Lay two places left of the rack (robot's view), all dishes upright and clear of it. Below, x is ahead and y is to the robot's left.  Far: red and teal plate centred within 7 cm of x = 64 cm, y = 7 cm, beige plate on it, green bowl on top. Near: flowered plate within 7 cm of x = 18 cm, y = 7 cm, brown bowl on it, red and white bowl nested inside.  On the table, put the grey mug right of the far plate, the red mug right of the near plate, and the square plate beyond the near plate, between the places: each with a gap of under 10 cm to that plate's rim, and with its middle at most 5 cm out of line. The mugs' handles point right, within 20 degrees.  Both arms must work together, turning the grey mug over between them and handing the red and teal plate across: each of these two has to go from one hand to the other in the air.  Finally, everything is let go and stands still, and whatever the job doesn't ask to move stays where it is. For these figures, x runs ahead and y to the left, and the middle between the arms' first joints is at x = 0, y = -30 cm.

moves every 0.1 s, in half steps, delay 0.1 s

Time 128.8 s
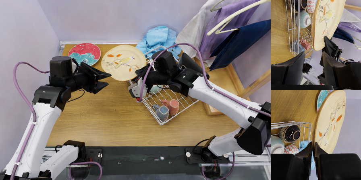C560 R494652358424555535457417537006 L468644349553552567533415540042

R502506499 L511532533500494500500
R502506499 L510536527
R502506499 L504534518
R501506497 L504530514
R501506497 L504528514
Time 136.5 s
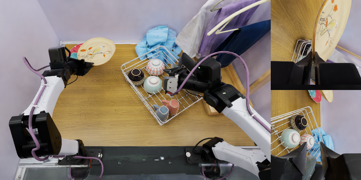C560 R524644351420535548502421561030 L440665386523559578518419556006

R535500511482520532506 L426510571498474497495
R535502511482520532506 L425510572498472497495
R537504510482520532505 L426512571498472497495
R538504512483520534500 L428518570498472497495
R539504514483520534500 L430524569498474497495
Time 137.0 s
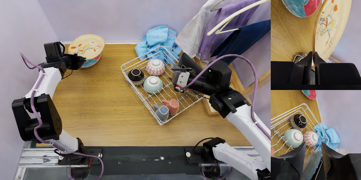C560 R531644352421526556524429567036 L427669398511561579511421560006

R537504515483520534500 L434528564498474497495
R539504518482520535500 L441540560500478496495
R542502519482522535500 L450552556500480496495
R538502519484520531500 L461546547501484494495
R540504520483520534500 L472556546502488496495
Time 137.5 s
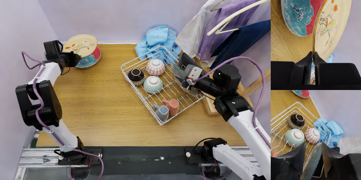C560 R540644354426518564545442568036 L417679408502563577504423563006

R545504524482522535500 L479558541504490495495
R540506523484518531500 L483540537507492496495
R540506527482520532500 L486552534505494497495
R540506527483520534500 L487562532505494497495
R537508526485518528500 L489556528503494498495
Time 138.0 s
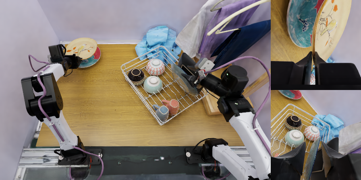C560 R547643357432512572562458566036 L414690414500563578502422563006

R544512534482522532500 L492542517502494496495
R547514539480522536500 L494522506500494496495
R559516546476528541500 L497504502501496494495
R565516552475530544500 L497502502501496494495
R544510537483522534500 L497504499500496496495
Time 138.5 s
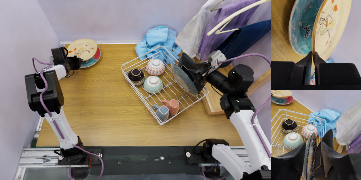C560 R556643363441509580578479559036 L413695417499562579503421562006

R543506535487520532500 L498506497499496494495
R539504532487520529500 L498508497497496495495
R546506537486522527500 L498508497
R537508529489518521500 L500508496
R533500527493516519500 L498508497
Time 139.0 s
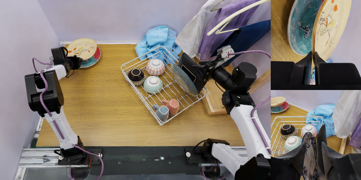C560 R563645368448509585586499552036 L413695418499561579500421561006

R532492525498516515500 L498508497
R534492528498516515500 L500508496
R534492528497516514500 L500508496
R534490528498516513500 L500508496
R534486528500516512500 L500508496
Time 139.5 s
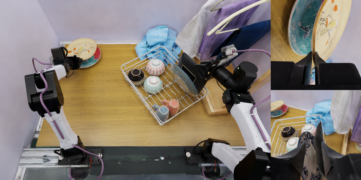C560 R566646370452510587588510547036 L413695418499561579499421561006

R536484527502516511500 L501508497
R529484524502514508500 L501506497
R524484520503512505500 L502504496
R520482518506510501500
R519484516506510501500
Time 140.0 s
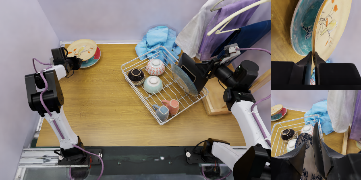C560 R568646372455510589589516543036 L413696417499563578499422563006

R519486516504508500500
R518488515504508500500
R517488513504508500500
R512492509504506500500
R506494506
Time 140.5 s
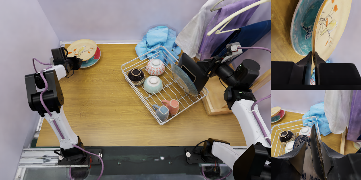C560 R570645374457509590590516541036 L413696417499563578499422563006

R502498503
hold
hold
hold
L501496502
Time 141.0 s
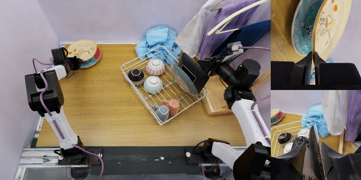C560 R571644375459507591590515540036 L413697417499563578499422563006

L501496502
hold
hold
hold
hold
L498496501
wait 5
R498512501489490505500 L500516504
R498520504479480508500 L504534510
R497528507471472511500 L502544511
R493532504466466514500 L499552510
R486534497464462515500 L499552506
R483536492464460515500 L499546503
R477540486474468511500 L499530506
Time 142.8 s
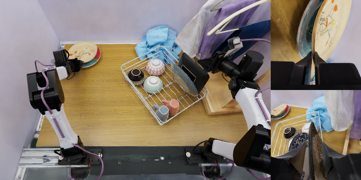C560 R572649378447518583583528547036 L413702417499564577499423564006

R472540482485476507500 L498518508
R471534480492484502500 L498512508
R473532484486484504500 L499512506
R475534487479484504500 L499514506
R472536489474482504500 L499514503
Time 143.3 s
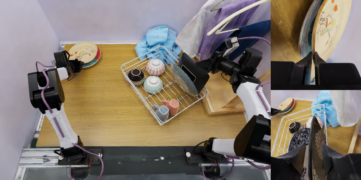C560 R571653378440523576578537551036 L413703418498563578499422563006

R475522490480484503500 L500512500
R475516487482484504500 L501508497
R476516484482484504500 L501506497
R474518488477484505500 L501506497
R474520488477484505500 L501506497
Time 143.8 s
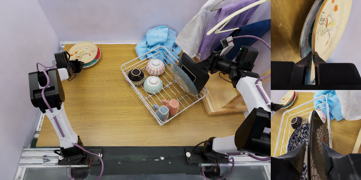C560 R569657378436531570575544549036 L413704419498562579499421562006

R477514486484486505500 L501506497
R482510483489488505500 L501506497
R484504482495490503500 L501506497
R484500486497490502500 L501504497
R485498488499490503500 L501504497
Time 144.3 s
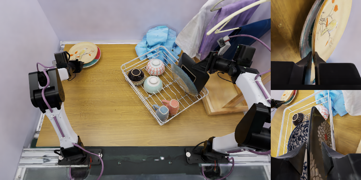C560 R568660378434535566573549547036 L413704419498562579499421562006

R487498490499492503500 L501504497
R489498493501494502500 L501504497
R492498495 L501504497
R496498498 L501504497
hold
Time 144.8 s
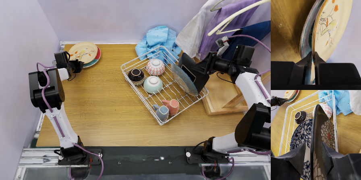C560 R566660376431535563571550550036 L413705419498562579499421562006

hold
hold
hold
hold
hold
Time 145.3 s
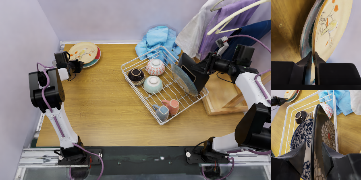C560 R566659376431535563571550550036 L413705419498562579499421562006

hold
hold
hold
hold
hold
hold
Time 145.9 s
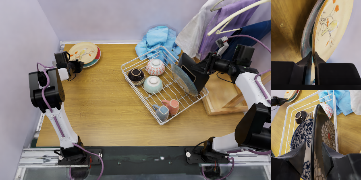C560 R566659376431535563571550550036 L413705418498562578499422562005

hold
R501500502500500500464 L500500500500500500514
R501500502500500500464 L500500500500500500509
R501500502500500500476 L500500500500500500507
R503500501500500500494
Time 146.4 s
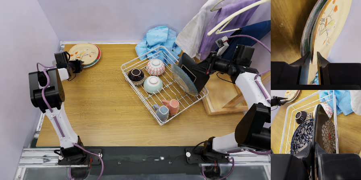C560 R565659376431535563570550550007 L413705418498562578499422562015

R501500502500500500494
R501500502500500500493
hold
R503490501 L499484484
R502480499503500501493 L502468468
R505464492510500505493 L501454452500502500504
R506450487521500511493 L503432444
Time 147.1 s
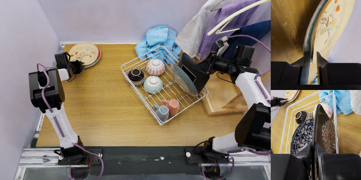C560 R566659376431535563571550550007 L413705417498563578498422563014

R504436483526498512493 L504408449
R504422479534498514493 L500406451
R498410485536496513493 L499422449493500500500
R491404482540492508494 L501432445487502498500
R486402478542492503494 L502436447486502499500
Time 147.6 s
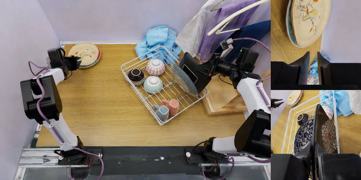C560 R567656374432528567570551550007 L414686412498556583499417556017

R485406472541492498494 L501430448486502499500
R486422473533492501494 L499444461488502500500
R482432467531492493494 L505438455490508499500
R478440460528492485494 L510440444490514499500
R474444450528492476494 L516434434488518500500
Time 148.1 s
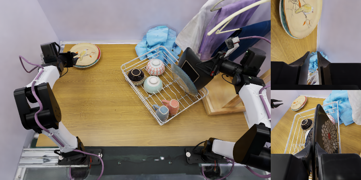C560 R565647370431520570571542557007 L414674407499558582499418558017

R479452459525494480494 L513446445491516501500
R471448464523496472494 L525448438494524501500
R467442469520500467494 L535462424493534500500
R468440475521502466494 L536474421492536498500
R466412479530498465494 L540476417494538499505
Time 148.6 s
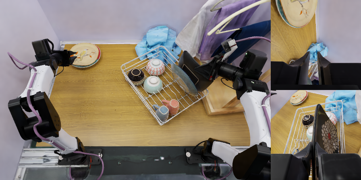C560 R559643361432526568573530561007 L417663399508557582505418557017

R469396484537496465494 L545482416494542499505
R467390492539492469494 L547492417493542497500
R462394476545490470494 L550498410491544496500
R461402460549488472494 L553500404491546496500
R468414456546490476494 L550502410491542496500
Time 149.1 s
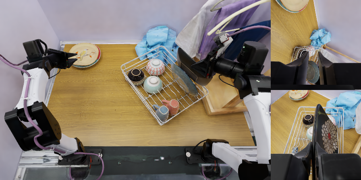C560 R552632357433531568573509568007 L422655389525554581517416551022

R457426461550484478494 L555498403492546495506
R443438469554476481494 L558494396493550493506
R451450485547478485494 L549500409491542494505
R447466498548476487494 L552494405493546493505
R443478507551474487494 L557486402493548493500
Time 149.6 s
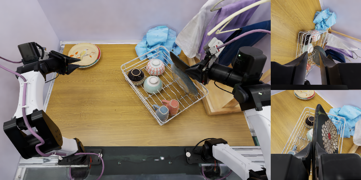C560 R543628347429529564563488576007 L429652377543553573528415545028

R448478511549478491494 L548486414496542493500
R440478506550474493494 L552472409498544492500
R433480501548470494494 L553466404500548493500
R442478501542474495494 L545468413500540493500
R433482499545470496494 L550466406499544491506
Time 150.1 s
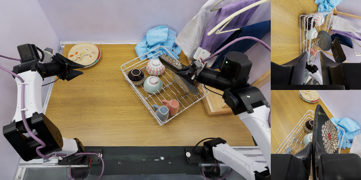C560 R533631346422525557549468581007 L436650366559552562537415537031

R430486501545468496494 L555466398498548489506
R439486504541472498494 L549468411496540490505
R431488503543470497494 L552466405497544488500
R427492500546466498494 L557470399494548487500
R436486502542470500494 L549472411493540485500
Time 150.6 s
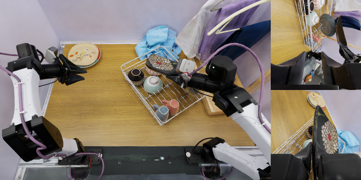C560 R523636344415524546532454583007 L442645354570551550545414525037

R428488502545466501494 L541478433492530486500
R423484501550464502494 L530488453489518486500
R413482500559458501494 L524492466489512486500
R403476499568454503494 L521490473489510486500
R426450506566464511494 L519490477489508486500
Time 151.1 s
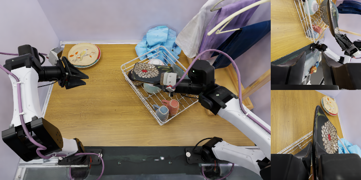C560 R511648341409530528508448585007 L445643347575551542548414518037

R425444508569464514494 L519490477489508486500
R422444506570462515494 L516490481487506487500
R431440510564468517494 L513492483489504490500
R426444506562464516494 L510494487491502494500
R433436506561466519494 L505496490495500496500
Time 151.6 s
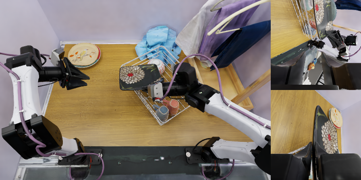C560 R500656339406533512488437576007 L447642345579548537544412519037

R431428510564466520494 L501498494
R438416510559472523494
R442406512556474526494
R447400514555476527494
R447402514553476529494
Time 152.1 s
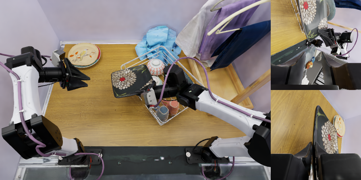C560 R494662337407537502474431568007 L447642344580547536543412521037

R447408514552478527494
R451412512549478526494
R452412510546480526494
R453410512545480527494
R455410511545480527494
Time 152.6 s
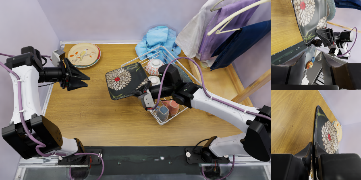C560 R490663337407537497469426560007 L447642344580547536543412521037

R460410511540482527494
R466412509537486526494
R470412509535488526494
R471412511533490527494
R471412511532490525494
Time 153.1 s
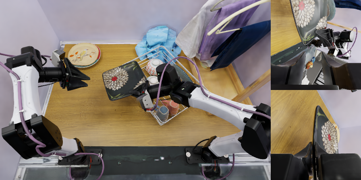C560 R488663337407537495467424555007 L447642344580547536543412520037

R472412512532490525494
R474416511530490526494
R479432508525492522494
R486454508518496517494
R493468507512500512494
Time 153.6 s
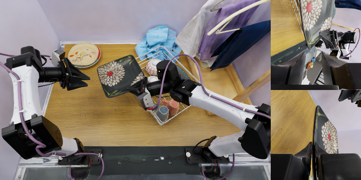C560 R485655338405531494470417547007 L447642344580547537543412520037

R495474508510502508494
R497480507507502507494
R499486506505502504494
R500490504
R501496502
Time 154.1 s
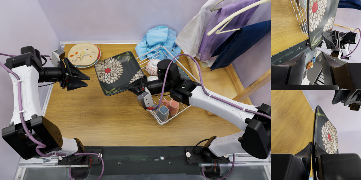C560 R484652338404527495473414543007 L447642344580547537543412520037

hold
hold
L507514503502498496500
L513524506506498494500
L518532510511498491500
L520526518517498490500
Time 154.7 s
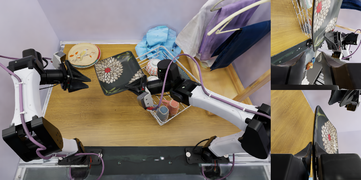C560 R484652338404527495473414542007 L448645344580547537542412521037

L536520527517500490500
L544512534515500491500
L548504536512502493500
L541500536511500495500
L531500535510498496500
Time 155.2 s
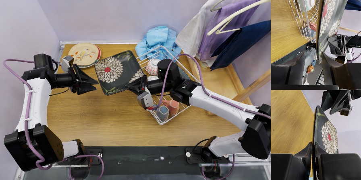C560 R484652339404527495474413542007 L455651346582543539539410517037

R502504499 L525502529506498499500
R502504499 L515502524
R502504499 L514502522
R502504499 L512506519
L515510517
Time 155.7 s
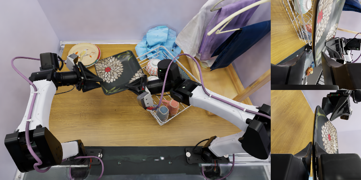C560 R484652339404527495473413542007 L459652349582540540537408516037

L515510517
L516508518
L512504516
L507502515
L502502511
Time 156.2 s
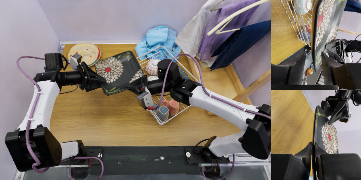C560 R484652339404527495473414542007 L462653350582540540537408516037

L501502509
L502502508
L501502506
L501500506
L500500504
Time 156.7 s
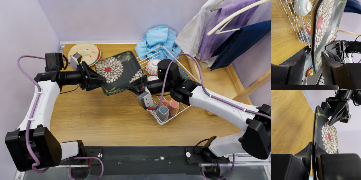C560 R484652339404527495473414543007 L462653351582540541538409515037

hold
hold
hold
hold
L500500500500500500464
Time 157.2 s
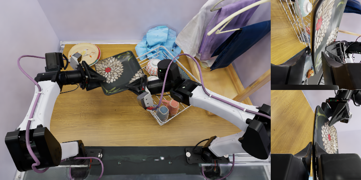C560 R484652339404527495473414543007 L462653352582541541538409515037

L500500500500500500464
L500500500499500498475
L502498499501500497495
L502498499501500497494
L502498499501500497494
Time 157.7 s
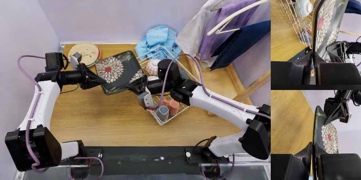C560 R484652339404527496473414543007 L462654352581541541539409515007

hold
L500496500
L500496500
L500496500
L500496500
L500496500
L500494500
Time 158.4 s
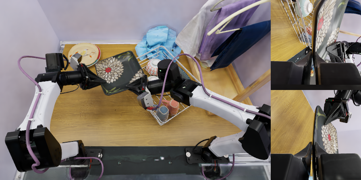C560 R484652339404528496473414543007 L462654352581541541538409515007

L500496500
L500496500
L500496500
L500496500
L502496499
L502496499
L502496499
L502496499
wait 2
R500500500500500500520
R500500500500500500520
R499502498498500501518
R504522495491500494500
R504526495490500492500
